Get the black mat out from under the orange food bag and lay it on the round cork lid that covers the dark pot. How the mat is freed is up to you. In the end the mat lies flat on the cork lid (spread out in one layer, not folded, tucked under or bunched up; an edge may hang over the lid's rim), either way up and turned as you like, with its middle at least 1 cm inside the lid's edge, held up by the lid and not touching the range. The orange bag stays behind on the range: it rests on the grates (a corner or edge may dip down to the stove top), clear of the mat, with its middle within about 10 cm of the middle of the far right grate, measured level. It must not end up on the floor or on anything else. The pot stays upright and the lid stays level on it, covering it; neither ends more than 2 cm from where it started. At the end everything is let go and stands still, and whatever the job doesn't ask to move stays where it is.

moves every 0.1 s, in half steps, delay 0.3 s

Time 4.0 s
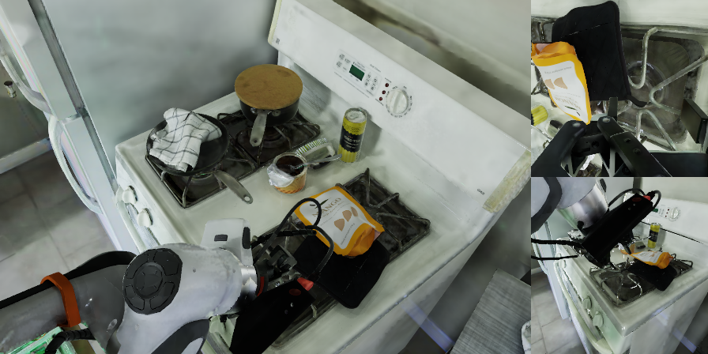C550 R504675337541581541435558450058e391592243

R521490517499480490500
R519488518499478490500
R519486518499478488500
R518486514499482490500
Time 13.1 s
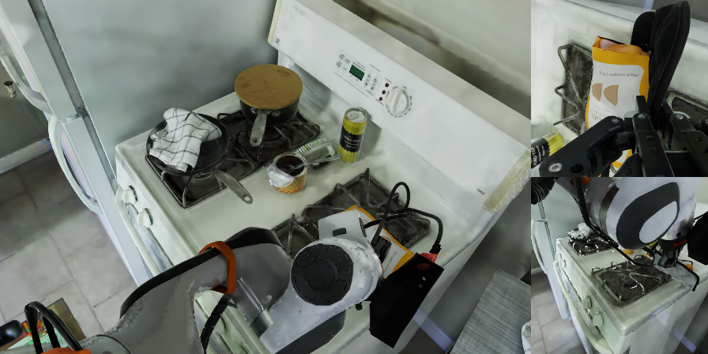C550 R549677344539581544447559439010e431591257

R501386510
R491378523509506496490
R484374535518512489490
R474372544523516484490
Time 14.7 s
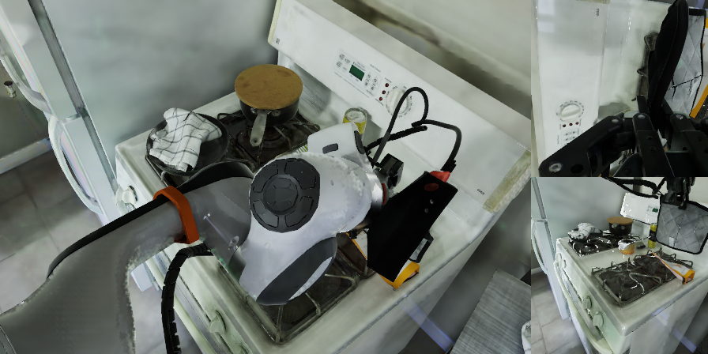C550 R547637355552568552451573452010e420589254

hold
hold
hold
hold
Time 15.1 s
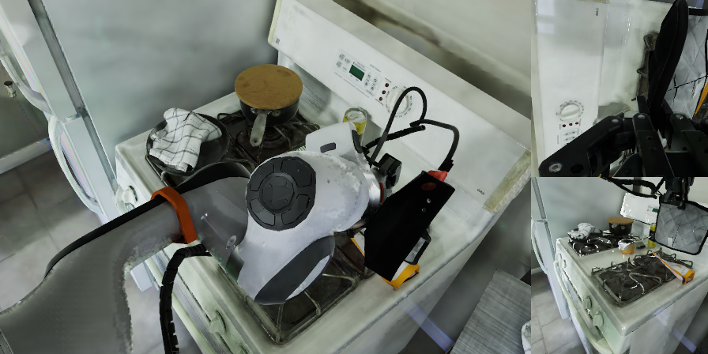C550 R547637355552568551451573452010e420589254

R486498524500502498490
R470496551
R459496572500506500490
R470502559498506500490
R474506558496508499490
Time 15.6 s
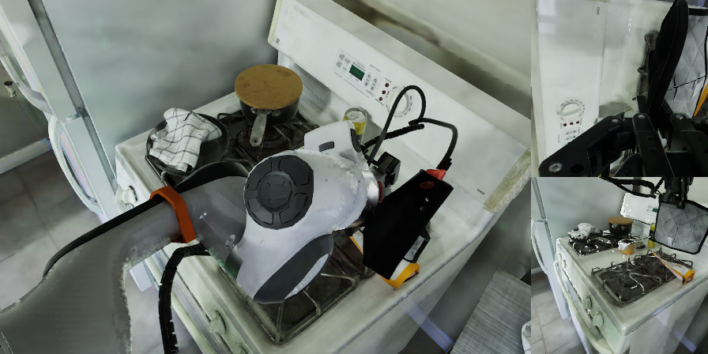C550 R545636357552567552452574453010e419588255

R474506560496508499490
R468504570496508499490
R477506555496508499490
R478506559496508499490
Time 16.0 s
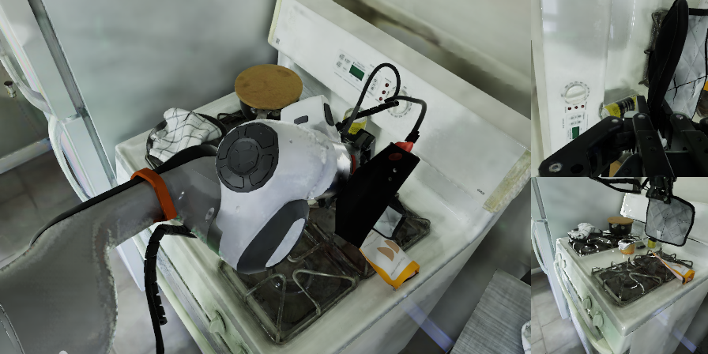C550 R538635368553567552451574454010e417586259

R478506561496508499490
R473504571496510499490
R481504556496508499490
R482502560496508499490
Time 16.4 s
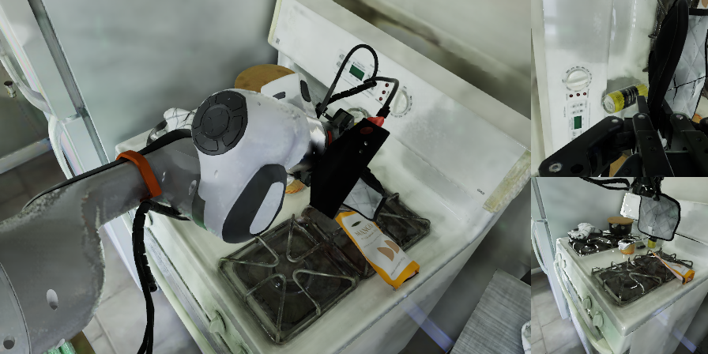C550 R531634378553567551450574455010e415584265

R483500564496510499490
R479496573497510497490
R489498561495508497490
R490500565496508499490
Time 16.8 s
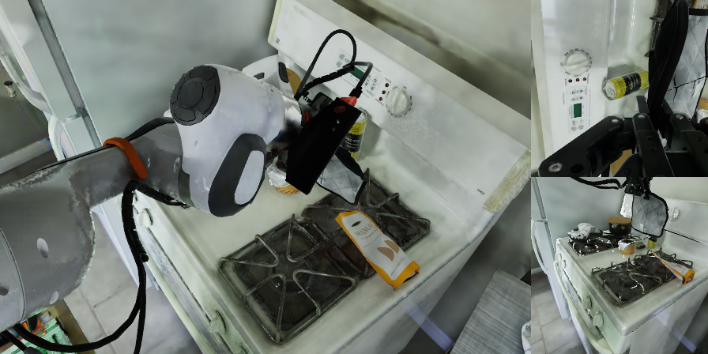C550 R524634388554568550449574456010e413582270

R491498568496510499490
R485496578496512499490
R491498562494510500490
R494500567494510500490
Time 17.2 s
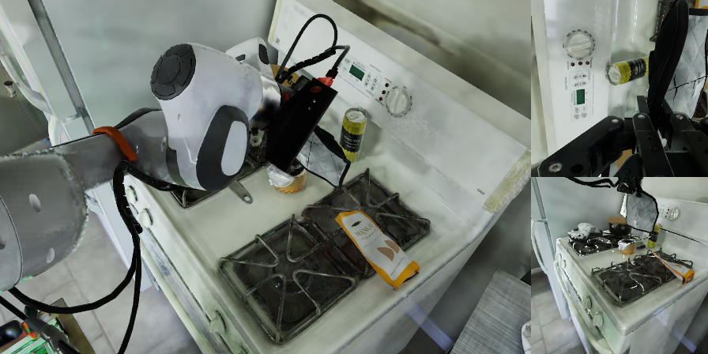C550 R518634398555567550448574457010e412581276

R498500573493512498490
R494500584493512498490
R499502570493510498490
R505502577494510500490
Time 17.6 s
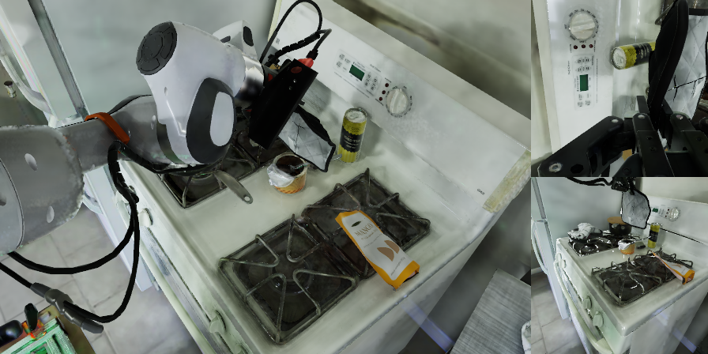C550 R513633408556567549447574459010e412580282

R509502582493508498490
R506500596495508497490
R505502583496506499490
R508506589496504499490
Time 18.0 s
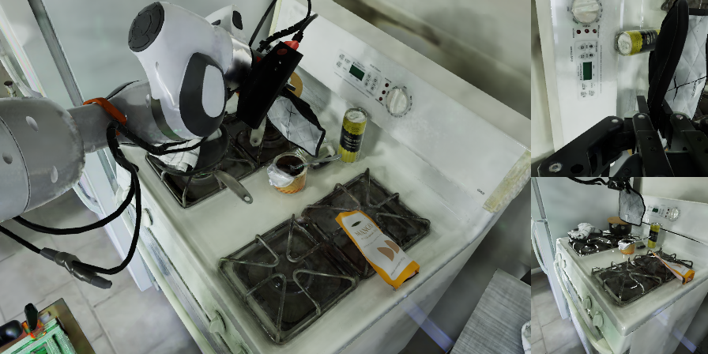C550 R510632418558567547447575460010e412580290

R511506594498500499490
R512506606500498498490
R510506590
R514506597499496496490
